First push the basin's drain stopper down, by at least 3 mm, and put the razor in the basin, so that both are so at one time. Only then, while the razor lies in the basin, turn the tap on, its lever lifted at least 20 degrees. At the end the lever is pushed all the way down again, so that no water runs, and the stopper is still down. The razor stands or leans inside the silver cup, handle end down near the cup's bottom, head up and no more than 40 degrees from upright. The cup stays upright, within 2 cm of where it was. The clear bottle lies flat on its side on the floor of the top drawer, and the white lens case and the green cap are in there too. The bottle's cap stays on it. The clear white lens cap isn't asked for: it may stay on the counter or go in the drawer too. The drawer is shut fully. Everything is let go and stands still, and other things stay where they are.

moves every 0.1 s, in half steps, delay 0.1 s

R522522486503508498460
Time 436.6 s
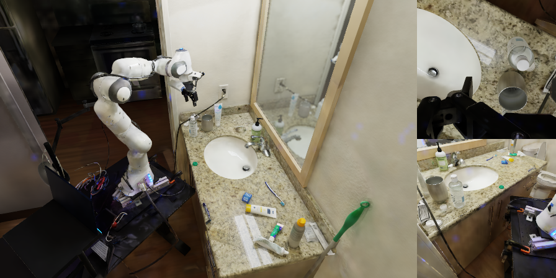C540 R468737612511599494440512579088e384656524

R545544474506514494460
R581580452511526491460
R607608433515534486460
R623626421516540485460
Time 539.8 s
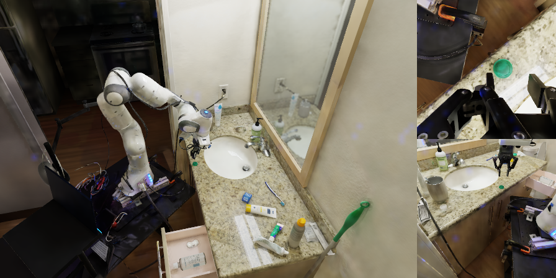C540 R476789549480597511545499589045e392655526

hold
R498504501
R499504498
hold
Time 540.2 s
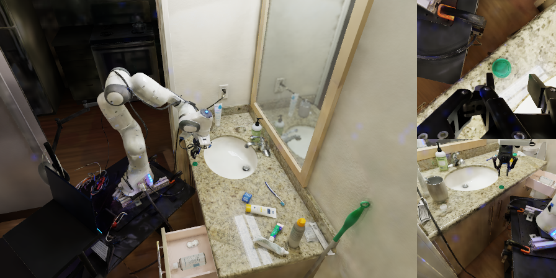C540 R476789550480597511545499589045e392655526

hold
hold
hold
hold
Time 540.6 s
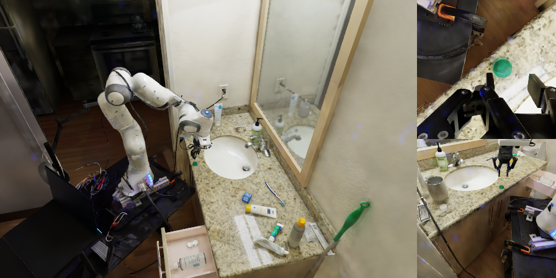C540 R476789549480597511545500589045e394655527

R496528500
R491558501
R489578502
R487590506
R488578507
R491564508
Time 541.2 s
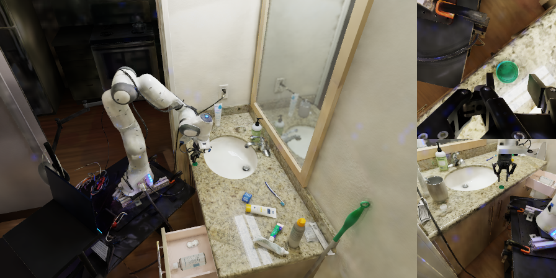C540 R475798549479597509546502589045e400656529

R494546506
R496532505
R496520505
R496512505505498497500
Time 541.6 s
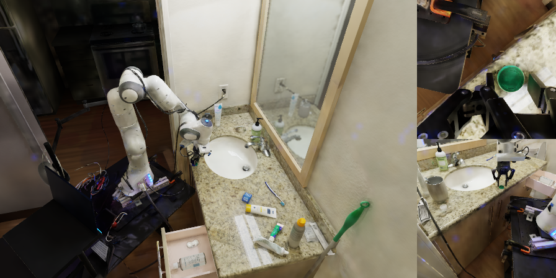C540 R474805549478597508546503589045e406656532

R496506505505498497500
R496504505505498497500
R496504505505498497500
R496504505505498497500
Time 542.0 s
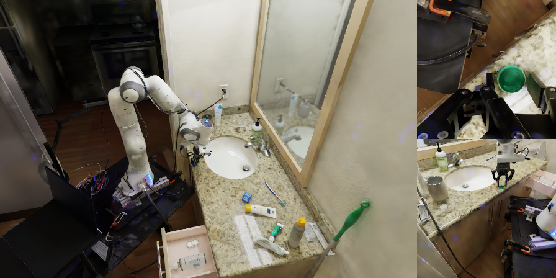C540 R474806549479597508546503589045e407656532

R495504503
R494502502
R496500500
hold
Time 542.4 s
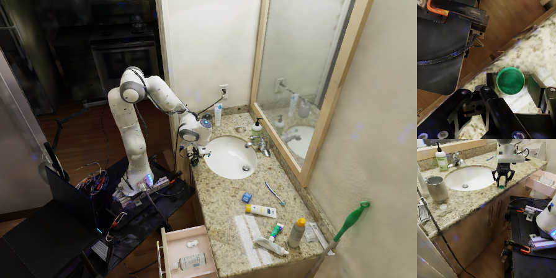C540 R474806550479597510545501589045e407656532

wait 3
R498496501
R498496501
hold
hold
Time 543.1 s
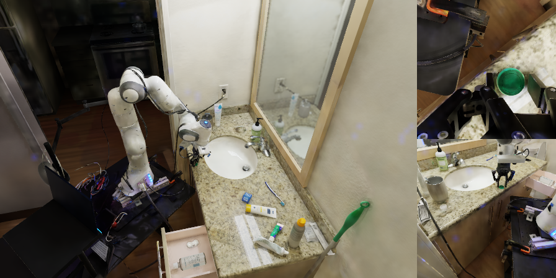C540 R474806550480597510545500589045e407656532

hold
hold
hold
hold
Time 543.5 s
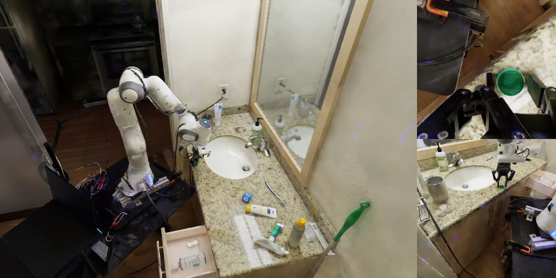C540 R474806550480597510545500589045e406656532

hold
R500500500500500500460
R500500500500500500460
R500500500500500500460
R500500500500500500469
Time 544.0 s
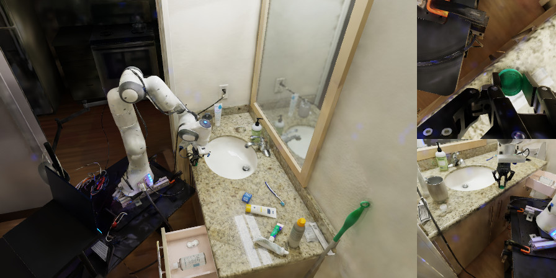C540 R474806550480597510545500589031e406656532

R500500500500500500470
R500500500500500500470
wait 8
R501468497
R500434496500502500490
R494410464497514499490
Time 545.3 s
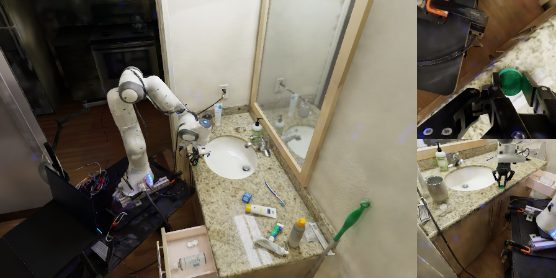C540 R474805550480597511545499590031e404656531

R491396430493528500490
R483420376490548499490
R473450337487564499490
R463478313486574500490
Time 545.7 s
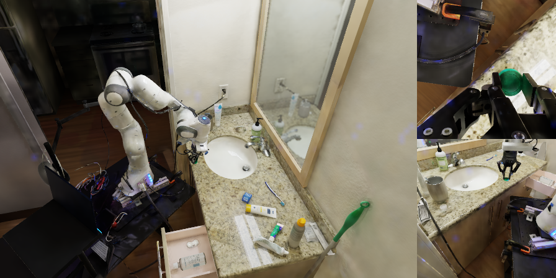C540 R474793540482598512557500582031e392655526

R459494306485578502490
R460498308485580502490
R462500309485580502490
R467500308482580502490
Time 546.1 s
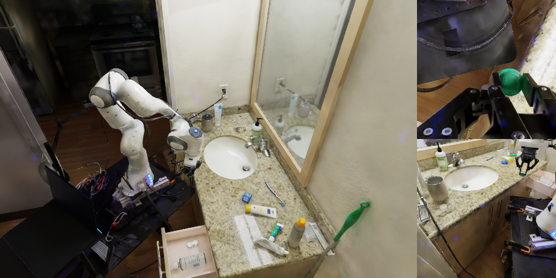C540 R469792514487598513581503558031e383656523

R472500305482580502490
R478500299481580503490
R479502294482580505490
R480506288481580507490
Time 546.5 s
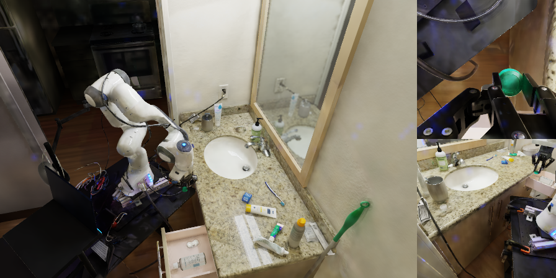C540 R463791487494599512598503520031e381656524

R478510285482578509490
R479518286483578511490
R481524290485580510490
R490554311486582509490
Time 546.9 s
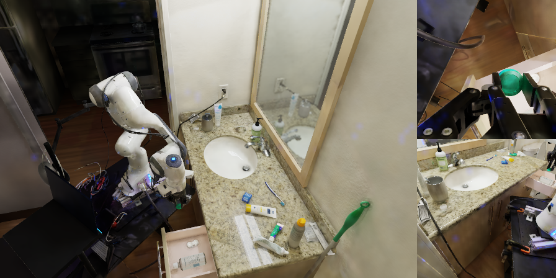C540 R458790455500600507597502475031e391656520

R496584328486582509490
R504632363489576509490
R510672388490572511490
R511694415493556511490
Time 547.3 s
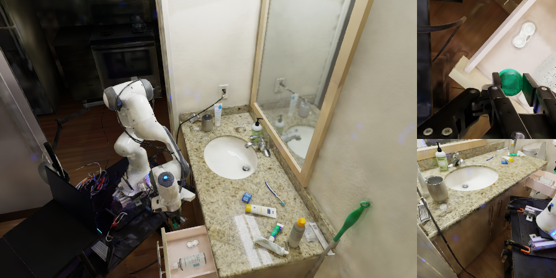C540 R457799434505600503578498438031e410660512

R512704436496542512490
R509684454497522511490
R506660465498510508490
R508622471
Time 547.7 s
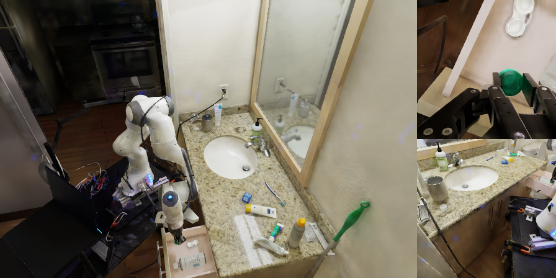C540 R457825428501600501562500422031e433673501

R509592478
R512566481
R512550485
R511536488
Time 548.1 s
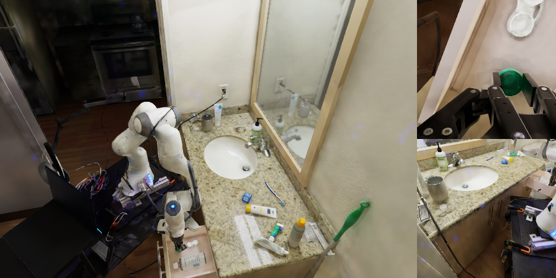C540 R457837426499600500561500421031e440682495

R509528492
R507524493500496500514
R507522493500496500512
R506522494500496500512
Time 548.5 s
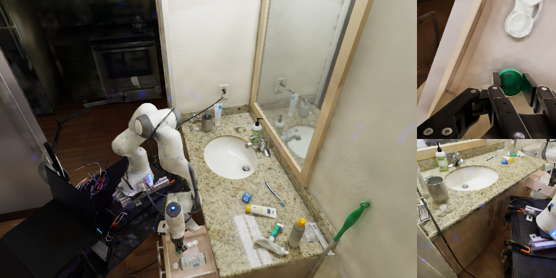C540 R458838425500600500561500421034e440683493

R506522494500498500505
R504520495
R502516496
R502508496
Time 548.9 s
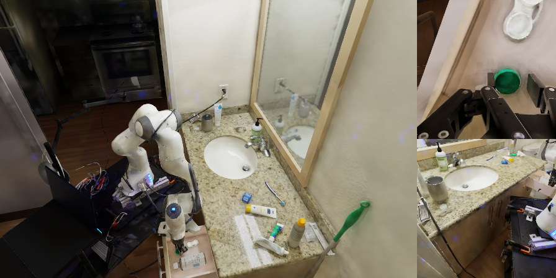C540 R458840425500600500562500421043e441684492

R502502499
hold
R501496502
R499496503
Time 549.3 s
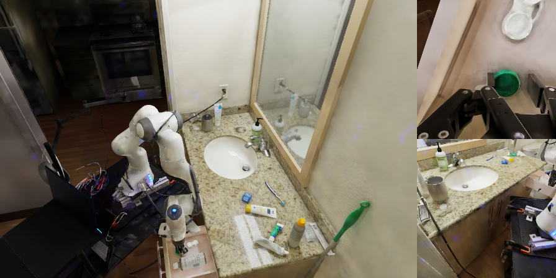C540 R458841424500600500562500421043e442686492

R499496503
R499496503
R499496503
R499496503
R499496503
R499496503
R499496503
R499496503
R499496503
R499496503
R499496503
R498498504
R498498504
R498500504
hold
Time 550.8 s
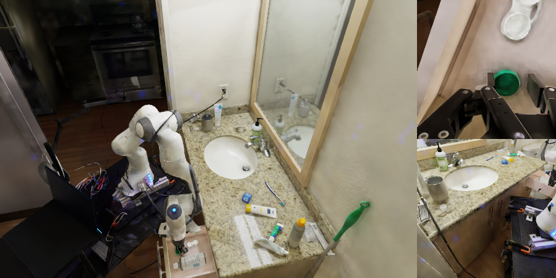C540 R459841424500600500562500421043e442685492

hold
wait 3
R500468500
R500436500
R496384500
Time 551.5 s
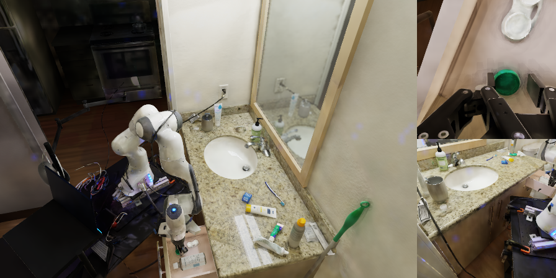C540 R458840424500600499562499421043e441684493

R493346504503502501500
R465334494506514491500
R437338483509524485500
R394390456512532481500
